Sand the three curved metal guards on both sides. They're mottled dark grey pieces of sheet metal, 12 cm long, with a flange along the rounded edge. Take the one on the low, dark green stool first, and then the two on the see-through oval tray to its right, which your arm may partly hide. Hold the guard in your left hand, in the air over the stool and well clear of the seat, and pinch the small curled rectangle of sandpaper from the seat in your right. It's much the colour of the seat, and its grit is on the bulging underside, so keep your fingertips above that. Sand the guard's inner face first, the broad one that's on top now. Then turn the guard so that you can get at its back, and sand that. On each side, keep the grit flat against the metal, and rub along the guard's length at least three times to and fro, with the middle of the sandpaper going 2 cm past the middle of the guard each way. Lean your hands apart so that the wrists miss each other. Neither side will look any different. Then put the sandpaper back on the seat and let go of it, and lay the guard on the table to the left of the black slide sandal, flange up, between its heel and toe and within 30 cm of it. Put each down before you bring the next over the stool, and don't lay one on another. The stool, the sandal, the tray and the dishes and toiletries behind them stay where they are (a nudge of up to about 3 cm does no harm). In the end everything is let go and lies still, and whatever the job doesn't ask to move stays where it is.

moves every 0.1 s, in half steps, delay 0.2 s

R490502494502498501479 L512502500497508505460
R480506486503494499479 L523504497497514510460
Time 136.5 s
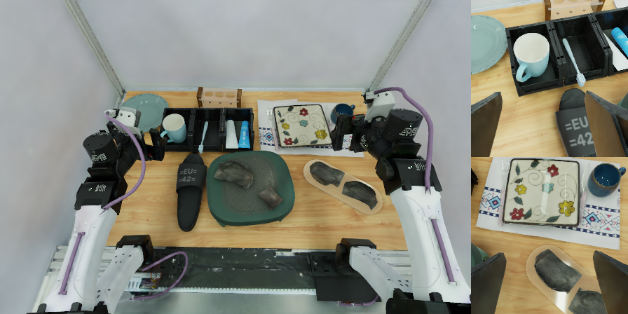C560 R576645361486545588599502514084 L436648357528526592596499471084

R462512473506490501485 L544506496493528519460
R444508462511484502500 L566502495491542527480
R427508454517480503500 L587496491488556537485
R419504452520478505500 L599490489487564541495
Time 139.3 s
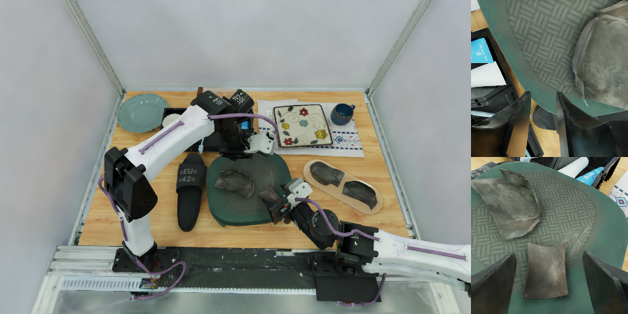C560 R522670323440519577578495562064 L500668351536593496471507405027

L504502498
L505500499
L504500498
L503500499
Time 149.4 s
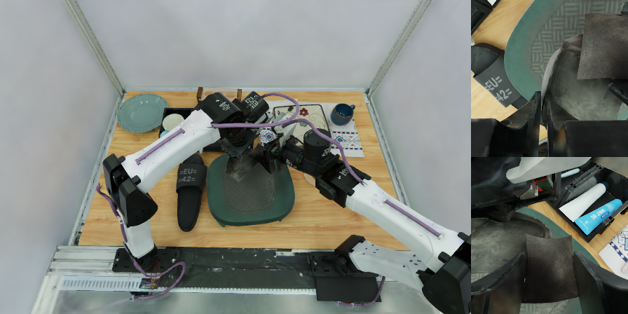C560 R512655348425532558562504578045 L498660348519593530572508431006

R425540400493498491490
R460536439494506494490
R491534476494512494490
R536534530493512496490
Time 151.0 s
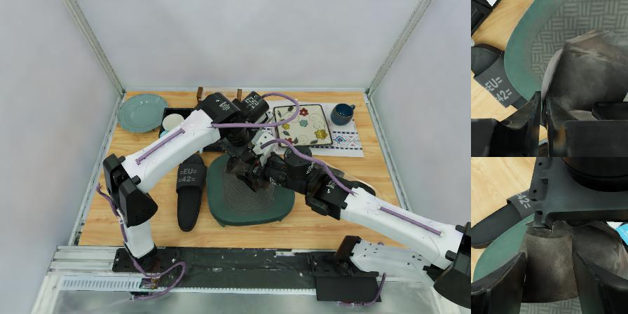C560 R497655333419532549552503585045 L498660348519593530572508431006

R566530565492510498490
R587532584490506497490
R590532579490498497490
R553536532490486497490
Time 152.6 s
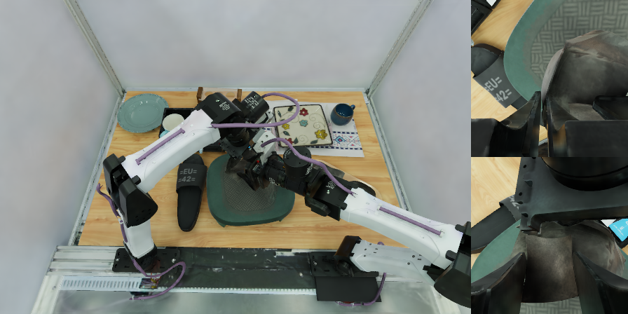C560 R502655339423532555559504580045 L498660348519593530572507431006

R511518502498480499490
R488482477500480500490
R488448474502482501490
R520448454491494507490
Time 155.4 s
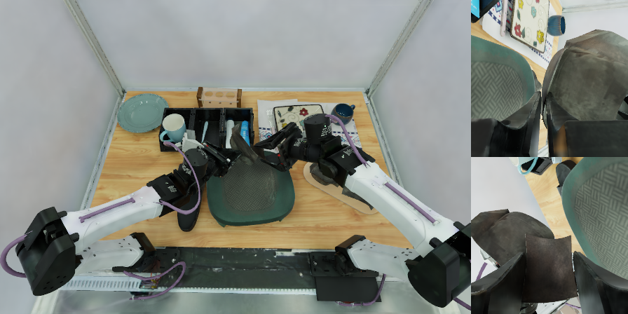C560 R514656350435554553534583457045 L499661349550526583535407508006

R496506495 L499496497
R500508496 L500496500
R501508498
R501508498
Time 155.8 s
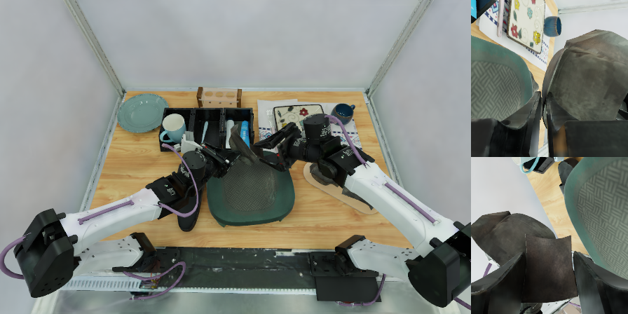C560 R514655350434554552533583456045 L498660349550523584533406506006

R501508498
R501508498
R501508498
R501508498
R501508498
R501508498
R501506498
hold
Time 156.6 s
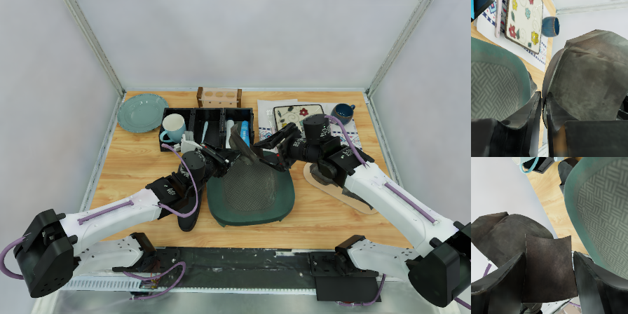C560 R514656350434554552533583456045 L498660349550522584533406505006

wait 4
R497510498503492506490 L501502498
R493518496506486513490 L502502497
R482520492506486513490 L503502495
R471508490506488510490 L504502493
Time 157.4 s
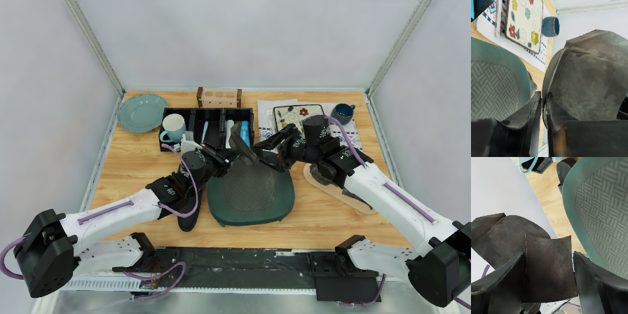C560 R514657350434554552533583456045 L498660349550522584533406505006

R459476503508490510490 L519502476
R451462513504490509490 L530502462
R450456529503492506490 L539502449
R450438545505496508490 L538500448498494499494
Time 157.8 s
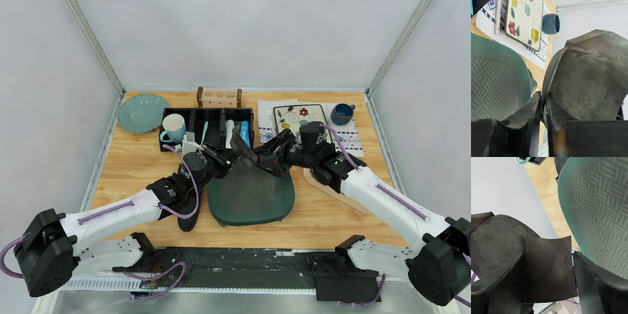C560 R511661348430551549532585458045 L499660348551522583533406505006

R461444535507496509490 L528498465499494497494
R473462519505496508490 L513498487499492497494
R497488489503496506490 L485498526498492499494
R511502469503494506490 L472500544
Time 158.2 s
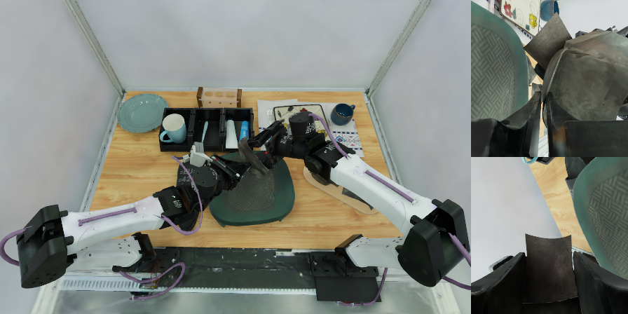C560 R505658353429551548533585458045 L506660339552522582534406504006

R522512450502494508490 L457500561
R532514435500492507490 L449498570
R522496448502490508490 L468496546
R509484466500490507490 L486494524
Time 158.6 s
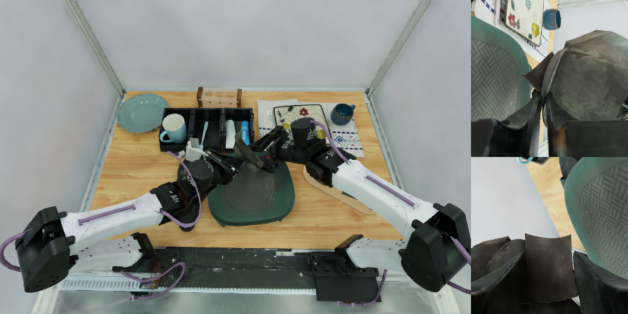C560 R507662350429551548532585458045 L501661345550523584534406506006

R489466496500490504490 L514490488
R475454518498492503490 L533490464
R464448537499494502490 L545492448
R456442551502496504490 L554492437
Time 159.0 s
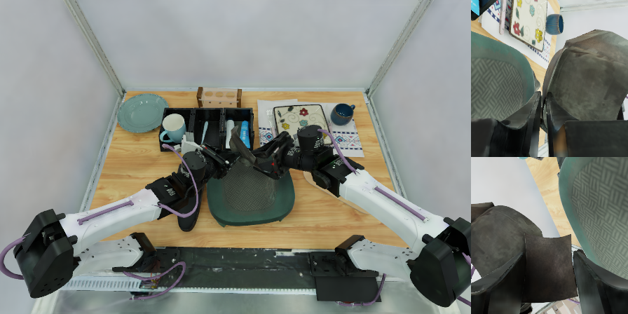C560 R509661347428550549531585458045 L498661348550524583534406507006

R465458535504496505490 L537492457
R478476517502496504490 L515494486500492496494
R498494485502494504490 L486496527499492497494
R510504467503494506490 L472496546
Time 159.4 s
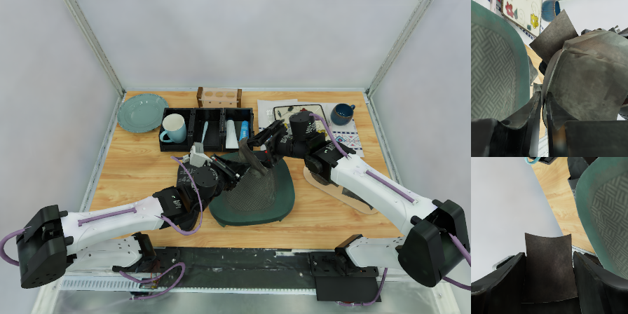C560 R505658353428551548532585458045 L505660339552523583535406504006

R522514448503492506490 L461496563
R532516435500492507490 L451496571
R519492456505492508490 L473494542
R509482468503492506490 L488490523
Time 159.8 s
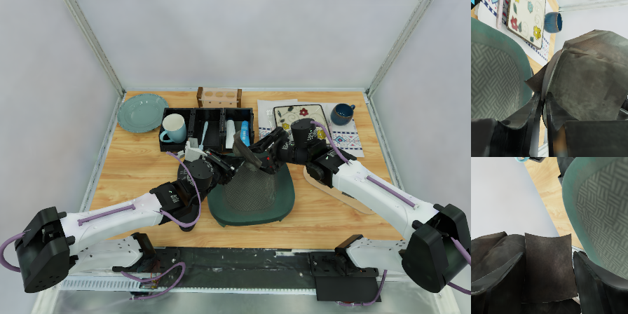C560 R507662349428551547532584457045 L500661345549524584534406507006

R488466500501492505490 L516488489
R478454522501494503490 L536490463
R465446540 L549490445
R457440553503496502490 L558490434
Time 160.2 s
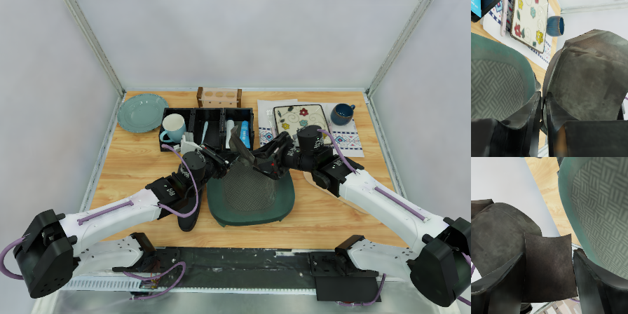C560 R509661346428550548531585458045 L498661348549524584535406507006

R466458538504496505490 L536492459500496496494
R478478517 L515492486499492495494
R500496484502496504490 L487494525498492496494
R511506465501494505490 L474496545
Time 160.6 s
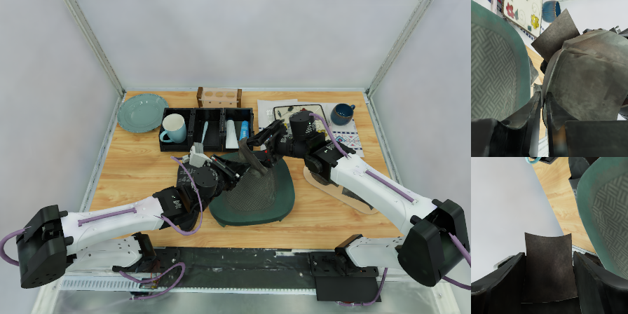C560 R504657353428550548531585458045 L505661339551523583535406504006

R523516446501492505490 L461496563
R531514437501492505490 L453494572
R520492454505492508490 L475494543
R509482468503492506490 L488490523504504498494
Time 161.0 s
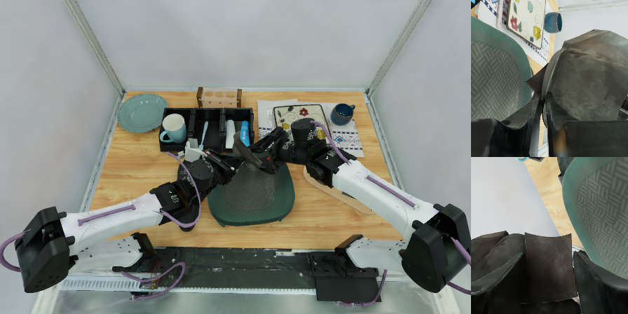C560 R506661350428552547533584457045 L501661344548523584533406507006

R490466501501492505490 L516488489504504498494
R478454522501494503490 L536488463
R465448540 L549490445
R457442553503496502490 L558490434
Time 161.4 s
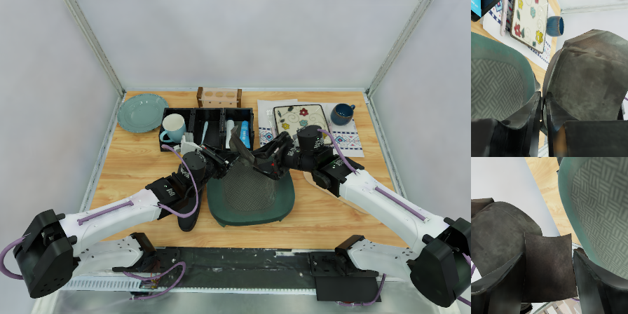C560 R509661346428550548531585458045 L498661348549524584534406508006

R467460536505496503490 L538490460
R478476517 L517492487500492496494
R498494485502494504490 L487494525499492497494
R511506465501494505490 L474494545
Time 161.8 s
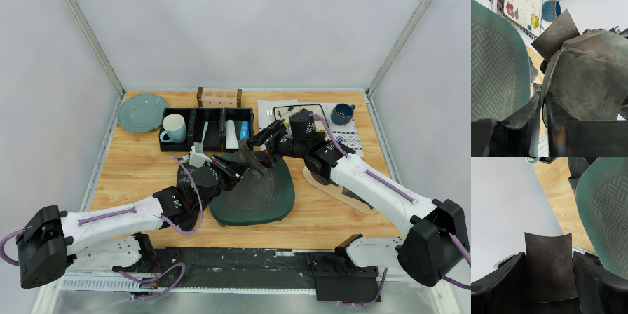C560 R504657353428550548532585458045 L505661339551523583534406505006

R523516449501492505490 L461494563
R532516435501492505490 L453494572
R523492460506496506490 L476492541
R516480481507498504490 L494490518504504498494
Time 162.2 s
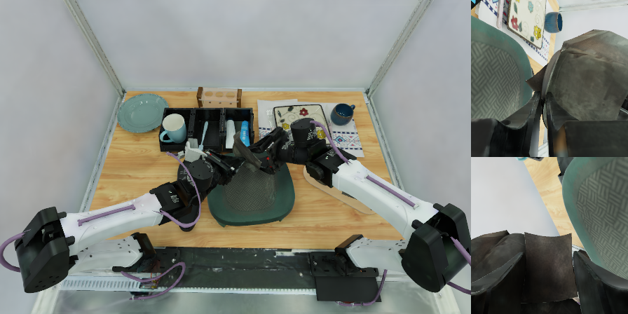C560 R507662349428552547532584457045 L500661345548524584534406507006

R529488506524494491490 L495490504502506504494
R549502520540490480490 L487490502499510509494
R554508511560482466490 L463494504494514522494
R552510503573476459490 L444494504490518533494
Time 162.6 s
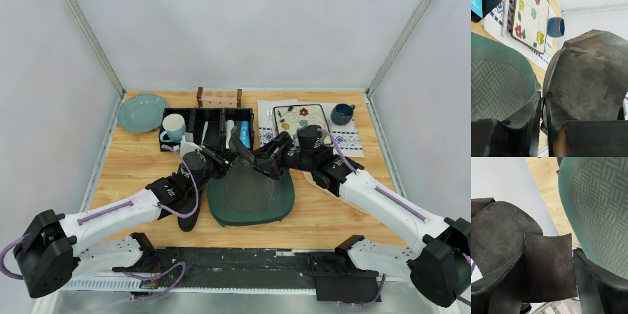C560 R510662346428550549533586461045 L497662348549525583535407508006

R537506489582470456490 L428492504485524545494
R531504486589470452490 L420492497481530552494
R525502482590470451490 L415504491474534559494
R519498479592470450490 L411518482471538564494
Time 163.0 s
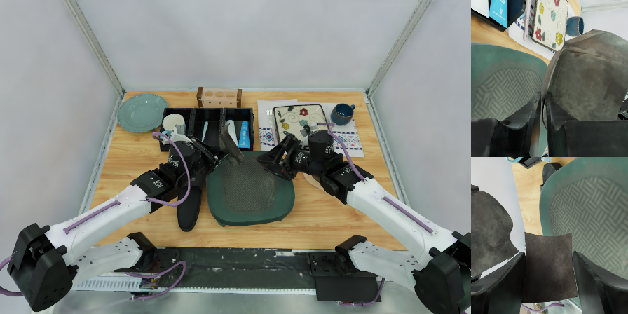C560 R517665345431547555550586490045 L487661351548536580548413510006

R518496478591472452490 L409526477468540565494
R518496478591474452490 L408538475465542567494
R518498478591474452490 L406544474463542566494
R515498479592476450490 L403540475463542566494
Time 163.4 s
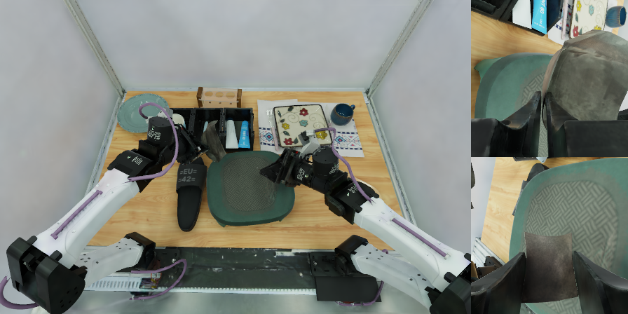C560 R519667339431539561566569531045 L473659353544556570571431512006

R517504480591476452490 L400536476464540565494
R515508479591478452490 L398534477467540564494
R516520484581482457490 L397534478467538564494
R513528489573486464490 L391536480466536566494
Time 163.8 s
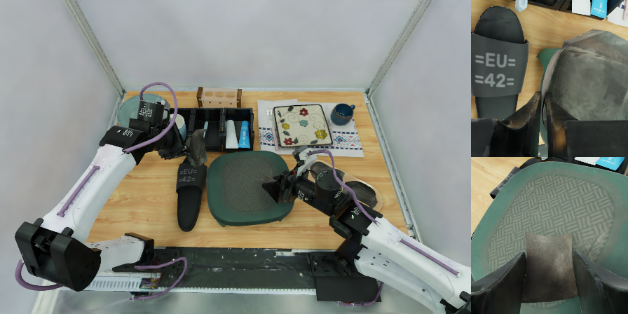C560 R520670332429530563570539560045 L460663353534576556588454509006

R511530502552494475490 L396532483471532562494
R507526511536498486490 L401528486474530556494
R502506515524502495490 L419520487478524545494
R500494516518502501490 L435512492481518535494
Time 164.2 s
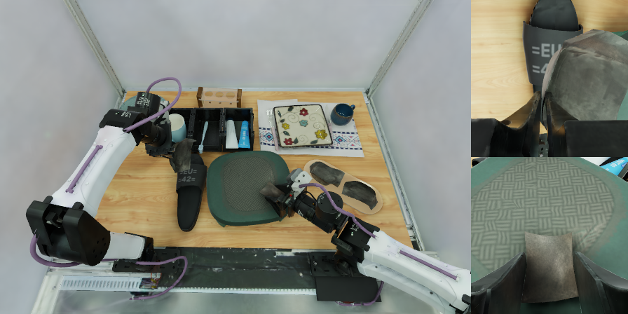C560 R522679327427524564566503575045 L445668352517591539599483497006

R500492512511502502490 L456504495487510525494
R500494507509502501490 L471500494490506517494
R501496505 L480496495493502512494
R501496505 L486496496493500508494
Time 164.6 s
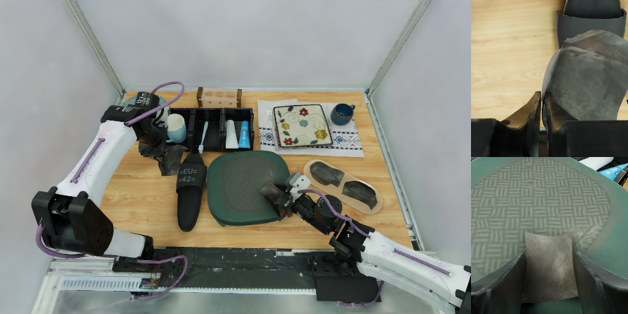C560 R522679328427520565566497575045 L438671351506595532599498488006

R501496505 L488496497494500506494
R501496505 L489496498494500506494
R501496503 L489496498495498504494
R501496503 L492500498
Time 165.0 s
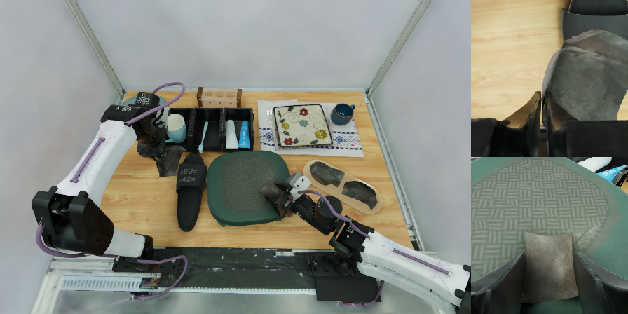C560 R522679328427519566567496575045 L437671351504595531599500487006

L496500495
hold
hold
hold
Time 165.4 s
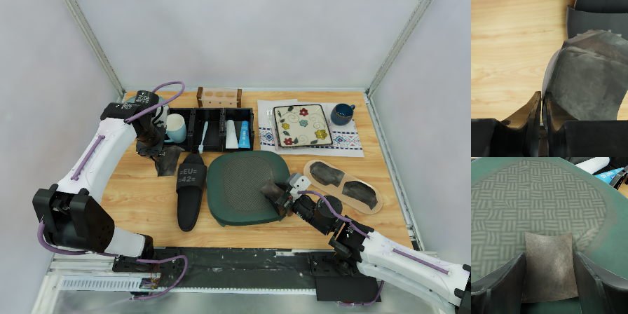C560 R522679329427518566567495574045 L435670351502596529599502488006

hold
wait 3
R500500500498500499520
R500500500498500499520
R500500500498500499519 L477506503502494501494
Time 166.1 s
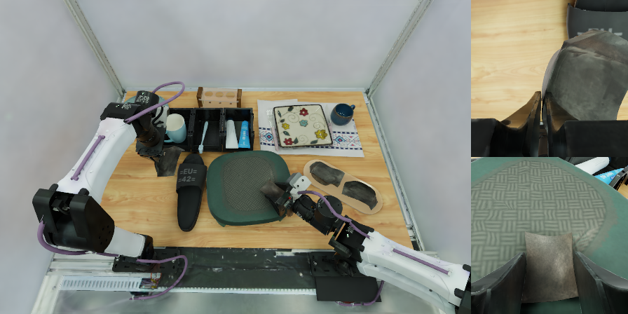C560 R522679329427518566567495574045 L435670350502596529599502488006

L451514504505488503494
R500482500 L415546503509480505494
R500464500495498497500 L391578500511474509494
R511428504488496493500 L411618496511482509494
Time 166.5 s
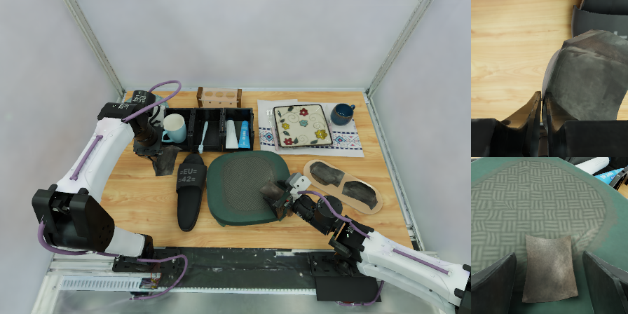C560 R522679329427518566567495574064 L432671351500595530600502492006

R520396509483494490500 L443636506514490508494
R565402524471488483500 L481632517515500506494
R599436529456480472500 L497622524516502505494
R630492528444472462463 L502596529517504503494
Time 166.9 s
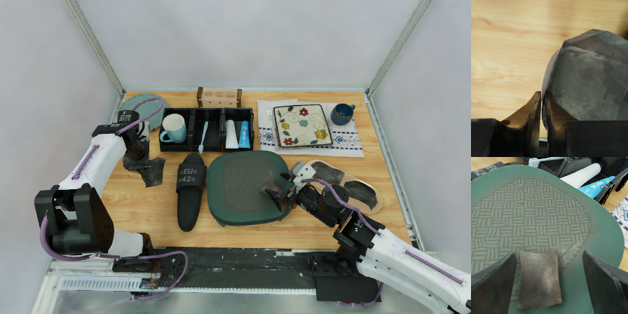C560 R524666332429520567568496573064 L419689347494596528600505505006

R624530511433458460463 L501584526512502503494
R610548495431448468474 L503562518511502502494
R605540488435444476500 L505546515508502502494
R599552486444448481500 L505534508506502501494
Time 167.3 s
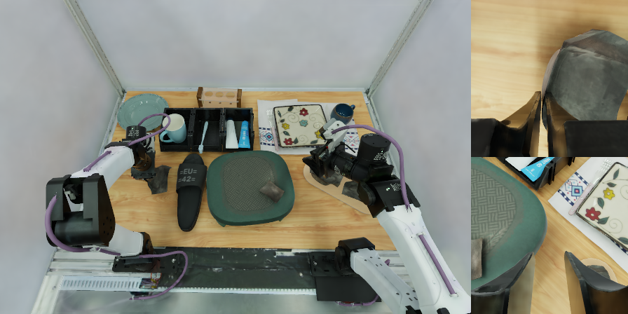C560 R550659347439547564572498569028 L418704349493595531600506505006

R591564484450452482500 L504528500
R557604474459458487500 L503524495502502501514
R532628470465466489500 L504522489499502502508
R509630468476476490500 L504516486497502501520
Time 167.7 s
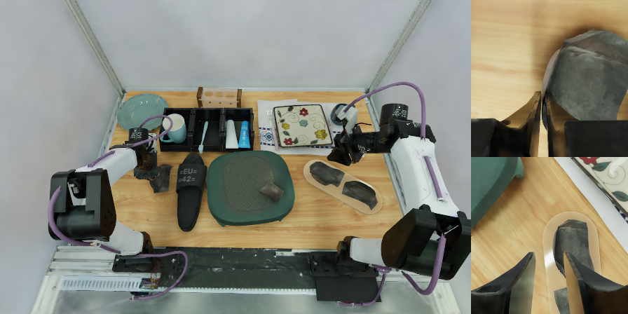C560 R570671352439571536561512579027 L419707352493593535600506505006

R502626473482484492500 L505514484497502501510
R498600485490490494500 L506500482496502500509
R494574494495492497500 L506486482
R492540498498494499500 L508454482
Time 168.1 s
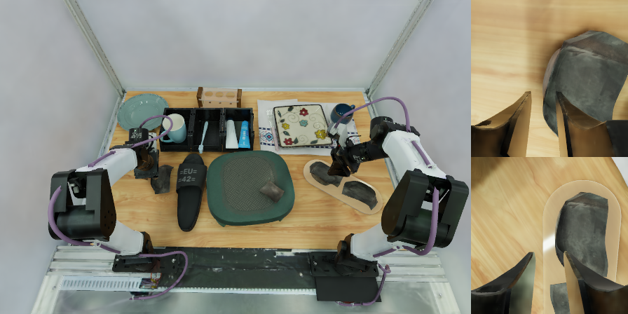C560 R574691348441578519553520582027 L419707352493593536600506505026

R491520495 L512420488
R489508491498496503500 L513390494
R488506486494496506500 L515380490
R485506482492496505500 L512408477
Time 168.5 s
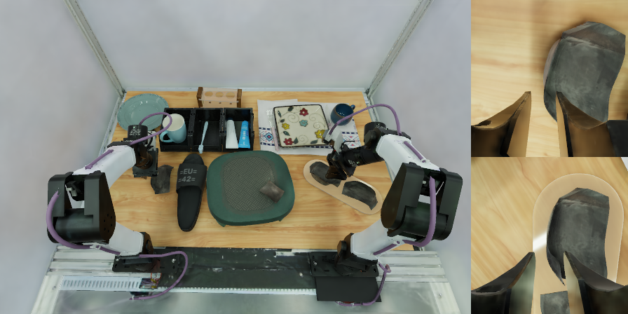C560 R575698349443580519553518583027 L419701352493593535600506504026

R486506480491496507500 L510436467490500501500
R486504480491498507500 L507472465488498500500
R490504482491498507500 L507490469490498501500
R489500487494498506500 L504496477495498501500
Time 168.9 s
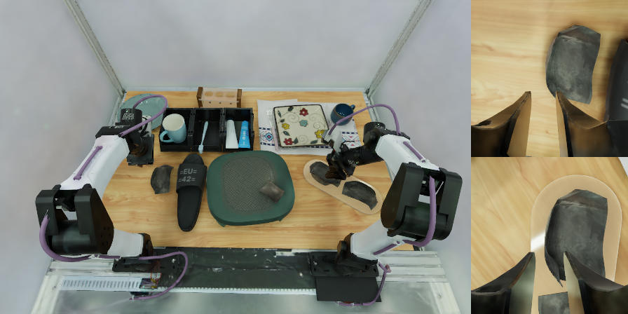C560 R575698349443580520552517584027 L420686354493592538600506504026

R491498492497500505500 L505494484
R493496496 L503494490
R494496499 L503494490
R497496501 L502494492
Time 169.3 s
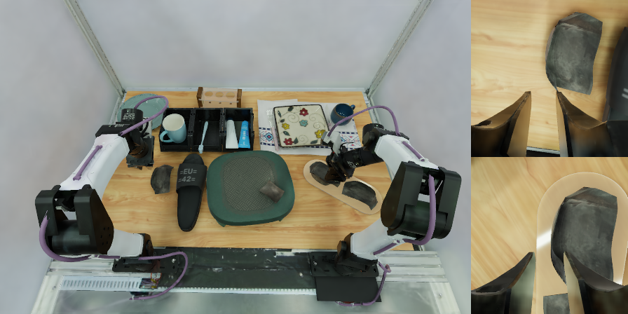C560 R574699347442580517551520584027 L421686352493594534600507504026

R499496502 L501496494
L500502496
L500506496
L499506497
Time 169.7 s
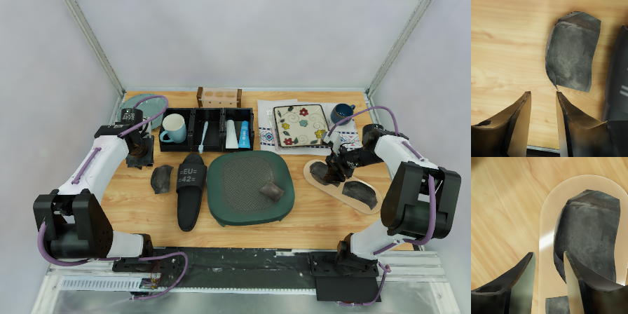C560 R573699347441579516551521584027 L421684351492593535600507504026

L499506497
L499506497
L501506498
L501506498
L501506498
L499506497
L499506497
L501506498
L501506498
L501504498
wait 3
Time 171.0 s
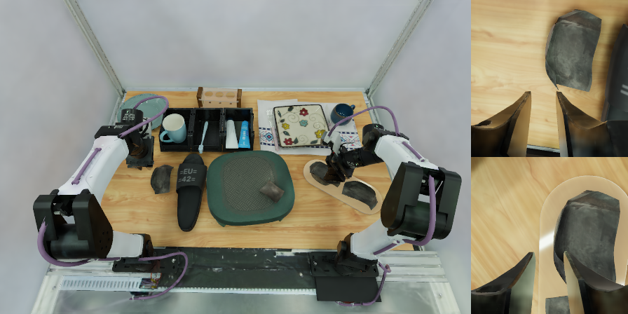C560 R573698347441579517551521584027 L421684351492593535600507504026

R498506499
R497512498
R495524497
R494530499501502498500
R495536504
R496538507
R499534513
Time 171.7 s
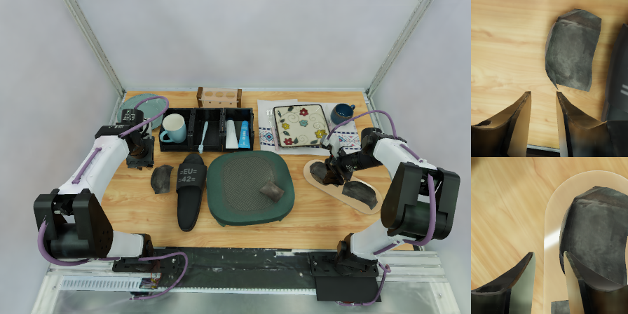C560 R572702345440579516552523583027 L421685351492594535600507504026

R501534514
R502534513
R502534508
R501530505
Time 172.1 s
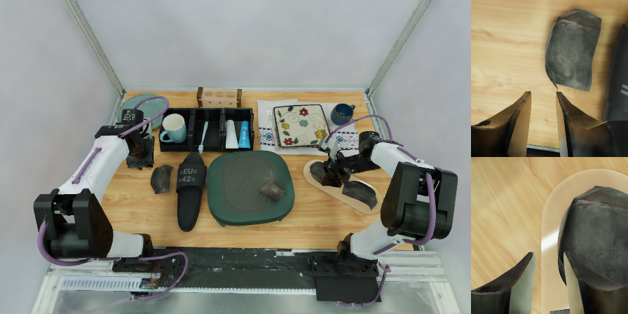C560 R572705346441579518552521583027 L421685351492594535600507504026

R500524504
R500520504
R501518503
R499516502
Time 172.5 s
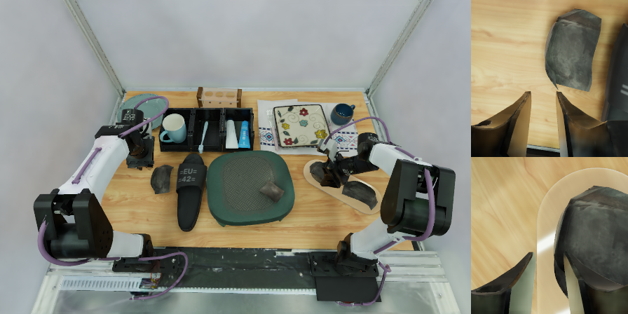C560 R572707346441578518552520583027 L421685351492594535600507504026

R499516502
R500516500
R500514500
R500508500
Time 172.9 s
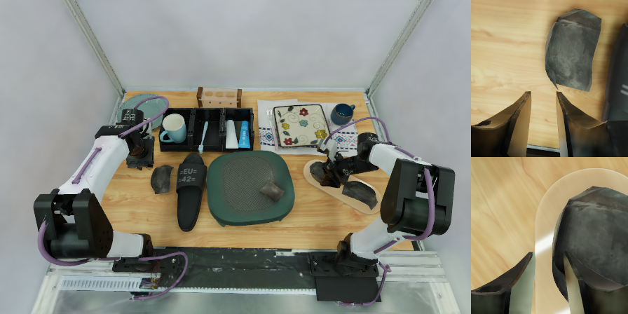C560 R572708346441578518552520583027 L421685351492594535600507504026

hold
hold
hold
hold
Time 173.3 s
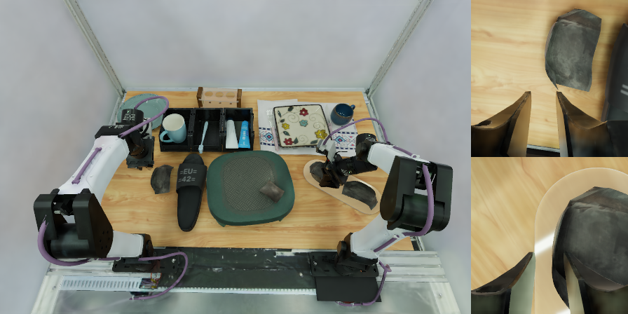C560 R572709346441579517552521583027 L421685351492594535600507504026

R503502502498500499487
R506504506500500500487
R505502508500500500483
R507500509501500498492
R506496510503500499489
